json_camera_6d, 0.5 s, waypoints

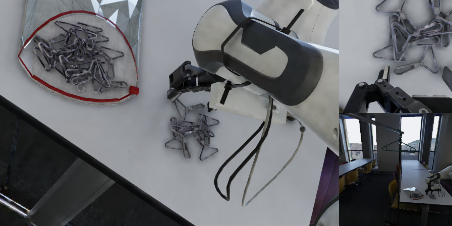R 38 -18 939, -48 44 76, -88 -21 -43, 81. Camera 696, 47 -44 -76
{"arm": {"position": [0.038, -0.018, 0.939], "rotation": [0.029, 0.876, -0.482, -0.878, -0.208, -0.431], "gripper": 0.081}}

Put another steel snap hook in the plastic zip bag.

{"arm": {"position": [0.039, -0.018, 0.938], "rotation": [0.026, 0.872, -0.488, -0.879, -0.212, -0.427], "gripper": 0.026}}
